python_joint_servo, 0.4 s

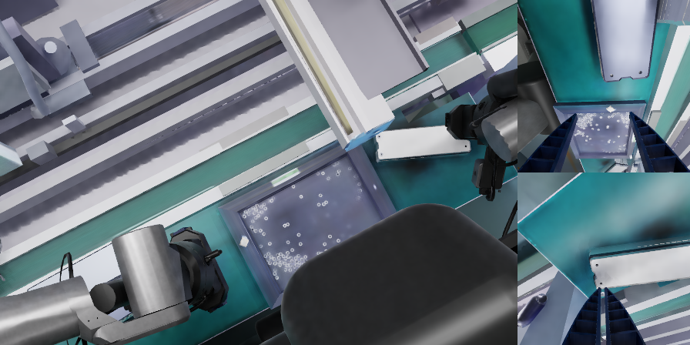R joints 20 -31 -12 -126 -30 88 122, 208 -399 54, 15 -8 -99, 50 86 0, 4. L joints -72 61 -97 -134 -125 -55 83, 201 101 95, 0 -21 -98, 100 0 0, 68. Camera 146 45 1145, 14 -8 -99, -47 -88 0
right.servo_j([0.345, -0.547, -0.206, -2.192, -0.515, 1.536, 2.129])
right.gripper.move(0.004)
left.servo_j([-1.259, 1.063, -1.696, -2.337, -2.180, -0.960, 1.441])
left.gripper.move(0.068)

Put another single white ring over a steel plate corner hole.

right.servo_j([0.358, -0.534, -0.191, -2.173, -0.493, 1.501, 2.120])
right.gripper.move(0.002)
